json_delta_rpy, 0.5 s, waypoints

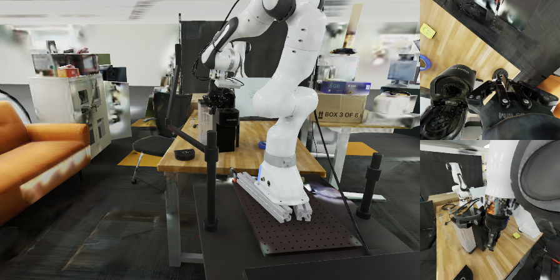R 405 211 291, 4 15 -99, -41 90 12, 14. Camera -837 387 556, 94 -12 -32, -13 -99 0

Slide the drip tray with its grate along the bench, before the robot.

{"arm": {"position": {"x": 67.3, "y": 115.2, "z": -177.9}, "rotation": {"roll": 5.4, "pitch": -23.9, "yaw": 7.7}, "grip": 0.01}}
